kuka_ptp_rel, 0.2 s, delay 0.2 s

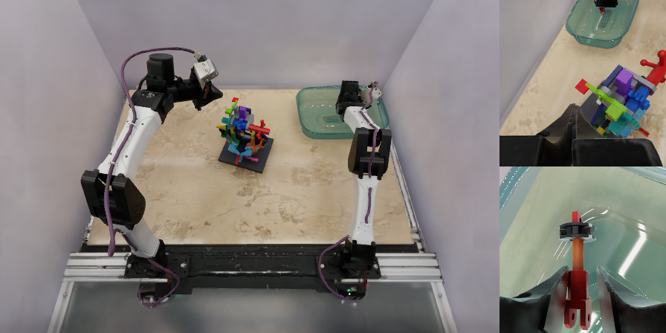R joints -4 146 118 -12 35 46, 635 -425 34, 58 -61 -54, -81 -51 -29, 33. L joints -11 99 98 -25 48 32, 448 103 318, 45 -84 -30, -89 -41 -19, 0. Camera -155 12 954, 48 0 -87, 0 -100 0

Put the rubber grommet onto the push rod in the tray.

R: PTP_REL {A1 0.05, A2 -0.26, A3 0.70, A4 -1.83, A5 0.01, A6 0.15}
R: GRIP(34.2)
